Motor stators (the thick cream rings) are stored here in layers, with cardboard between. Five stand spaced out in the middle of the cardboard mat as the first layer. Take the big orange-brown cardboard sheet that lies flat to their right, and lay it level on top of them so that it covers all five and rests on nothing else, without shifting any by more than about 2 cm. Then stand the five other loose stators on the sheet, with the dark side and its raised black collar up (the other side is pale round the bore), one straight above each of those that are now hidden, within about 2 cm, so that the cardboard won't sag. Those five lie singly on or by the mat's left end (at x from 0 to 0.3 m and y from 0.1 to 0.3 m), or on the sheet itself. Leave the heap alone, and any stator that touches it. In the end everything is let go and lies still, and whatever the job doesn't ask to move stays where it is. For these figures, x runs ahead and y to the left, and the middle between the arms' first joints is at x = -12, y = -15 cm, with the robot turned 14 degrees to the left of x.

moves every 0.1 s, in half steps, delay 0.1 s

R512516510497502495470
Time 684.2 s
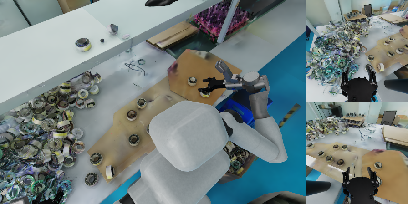C558 R570702406428559538549502587070e632691307 L398700269476555580596499530071e486686183

R525534521492506488470
R543560536487512478481e532450527
R555576546482514472500e538438539
R562590547477514468500
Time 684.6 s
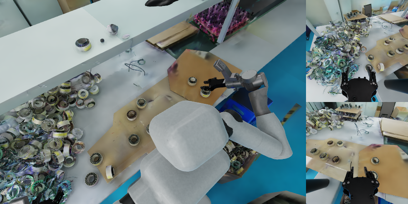C558 R578712413440571538556502583041e636686312 L398700269476555580596499530071e486686183

R564590551477514468500
R558594552479514469500
R554596551480512470500
R532590537485508480500
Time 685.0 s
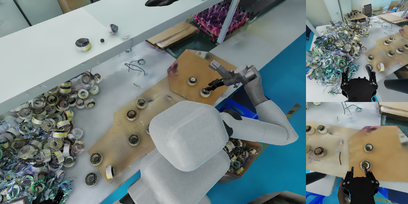C558 R591731424462587532564500577041e639679324 L398700269476555580596499530071e486686183

R514584527491506489500
R501562514495502496500
R495540509
R496518505
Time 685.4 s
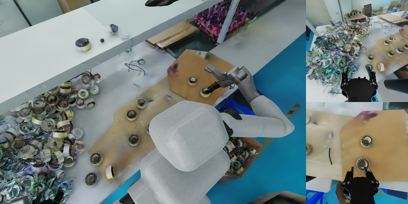C558 R593744428467590529566500575041e639679331 L398700269476555580596499530071e486686183

R499506502
hold
hold
R495520503
R491538508
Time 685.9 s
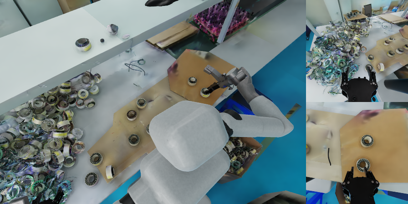C558 R592746428467590530566499575041e638680332 L398700269476555580596499530071e486686183

R491540505
R492534506
R493532505
R493530505
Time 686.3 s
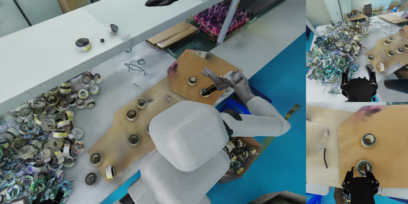C558 R591754429467590529566500575041e637682334 L398700269476555580596499530071e486686183

R496518502500500500460
R499504502500500500460
R499500502500500500473
R500500500500500500482
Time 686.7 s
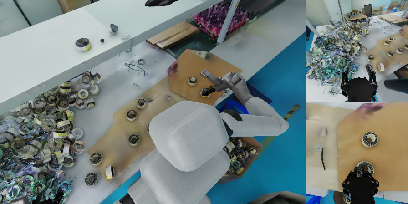C558 R590756430467590529566500575018e637682335 L398700269476555580596499530071e486686183

R500500500500500500482
R500500500500500500482
R500474500
R500446500
R488408508503500503490
R480386512505500504490
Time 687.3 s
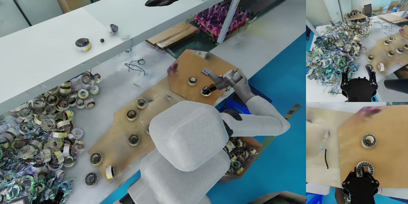C558 R590747429467590529567501575019e637682335 L398700269476555580596499530071e486686183

R430420530514500512490
R392466545520500520490
R367490543519498524490
R366492544520498522490
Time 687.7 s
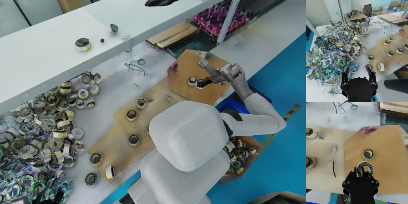C558 R572737437458582539567500574019e634686339 L398700269476555580596499530071e486686183

R361492538517494520490
R361490535514492517490e464522559
R362490533512488510490e462508573
R366494532510486506490
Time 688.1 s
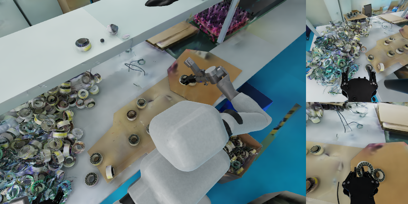C558 R545737444447573544564499577019e626693350 L398700269476555580596499530071e486686183

R362492525506484502490
R363488521503480500490
R368484517501476496490
R376484514501476490490
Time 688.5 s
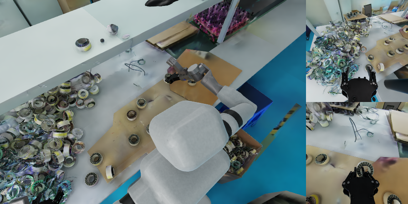C558 R518738447443573537552498585019e613693366 L398700269476555580596499530071e486686183

R380482506496474486490
R383482499491472482490
R389480496491470477490
R393480491489468475490
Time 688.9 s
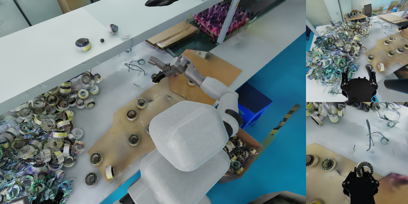C558 R496739445449584520533498594019e593691380 L398700269476555580596499530071e486686183

R417516493491476479490
R442554498496482483490
R471582497495490491490
R488582498
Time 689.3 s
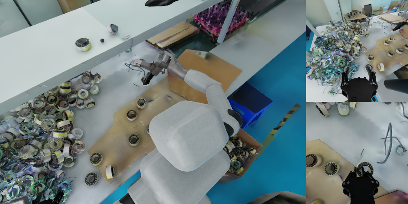C558 R483748443457590508519500598018e576686387 L398700269476555580596499530071e486686183

R502562501
R501544496
R498516499
R500504500
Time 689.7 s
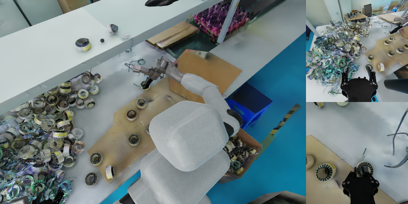C558 R484757444457590508520501598018e573689386 L398700269476555580596499530071e486686183

hold
hold
R499500502502500501522
R499500502502500501522
R505472497500500500518
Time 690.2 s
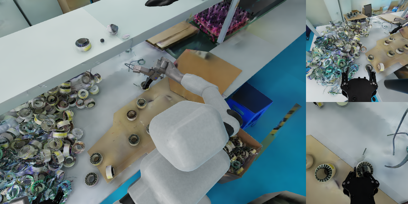C558 R484757444457590509520500598036e574689386 L398700269476555580596499530071e486686183

R514444496
R524416502
R534406503
R574432518503502497500
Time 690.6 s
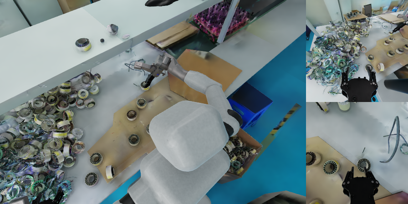C558 R489743443457590508520501598039e581685387 L398700269476555580596499530071e486686183

R609464529502502494500
R632486535499504492500
R635494532499504492500
R634496534499504492500
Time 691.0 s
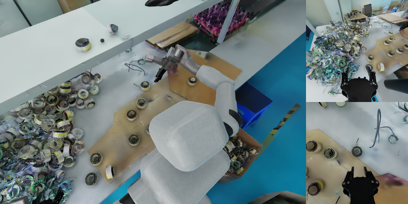C558 R509738448460591508521500598039e593679387 L398700269476555580596499530071e486686183

R635496532499502492500
R635496535499504492500
R636498533496504492500
R635498532498504493500
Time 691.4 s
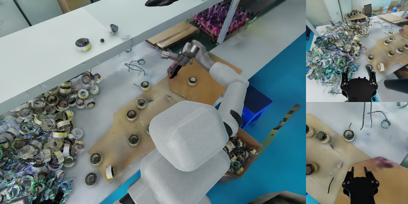C558 R539736455466594507522501598039e606672383 L398700269476555580596499530071e486686183

R635496535499506492500
R636496533499506492500
R632494532498504493500
R613520530500504494500
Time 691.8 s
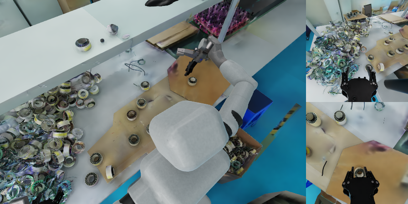C558 R566735461471596506523500597039e610669381 L398700269476555580596499530071e486686183

R589544528500504494500
R547552513
R512548505
R497528500
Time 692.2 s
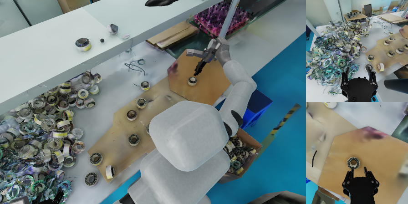C558 R577744465474596507525500597039e610670381 L398700269476555580596499530071e486686183

R500512497e502494501
Re503490500
R504500501
hold
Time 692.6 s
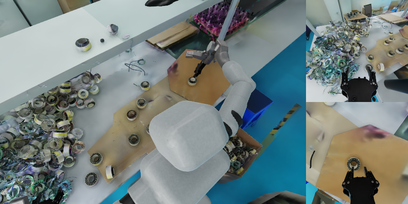C558 R577745465474596506525500597039e609670382 L398700269476555580596499530071e486686183

hold
hold
hold
hold
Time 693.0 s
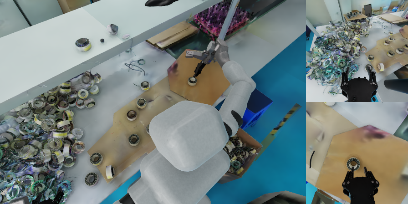C558 R577745465474596507525500597039e609670382 L398700269476555580596499530071e486686183

hold
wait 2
R497518503
R493536505
R494544500
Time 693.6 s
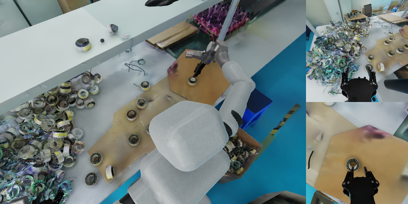C558 R576748466474596507525499597039e608671382 L398700269476555580596499530071e486686183

R496540499
R497536500
R496534499
R497522497500502500461
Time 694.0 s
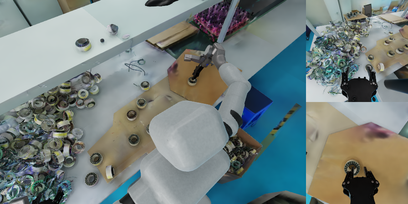C558 R575755466474596507525499597039e605673383 L398700269476555580596499530071e486686183

R501510496500502500461
R503504497500500500475
R501502498500500500484
R500500500500500500484
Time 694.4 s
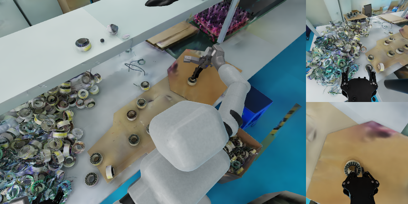C558 R575756466473596508525499597017e605674383 L398700269476555580596499530071e486686183

R500500500497500500484
R500474500
R500448500
R490410502
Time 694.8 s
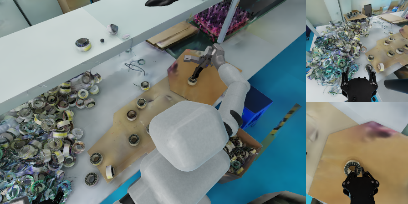C558 R575752465474596506525501597017e606672383 L398700269476555580596499530071e486686183

R479386500
R426418498503502503490
R385460495504506501490
R361488482502502501490
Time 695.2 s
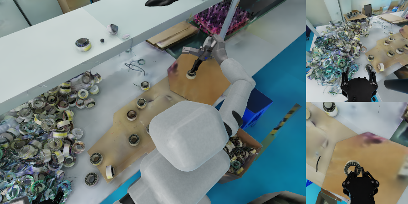C558 R564737465475596508529500596017e606669383 L398700269476555580596499530071e486686183

R361494482502502501490
R362496484500502503490
R359494484500502503490
R361496485502504501490
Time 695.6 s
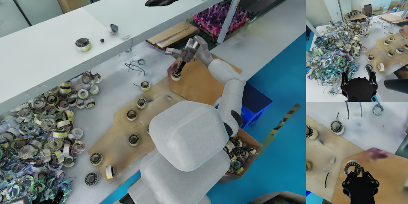C558 R537737461475596509533500594017e596673387 L398700269476555580596499530071e486686183

R361500482502504501490
R391532484
R421562491
R464582493e460528498
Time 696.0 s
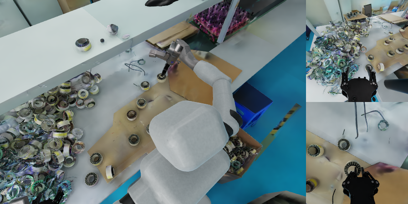C558 R515743459475596511535498594017e584677390 L398700269476555580596499530071e486686183

R485584493
R503562500
R500542497
R496516499
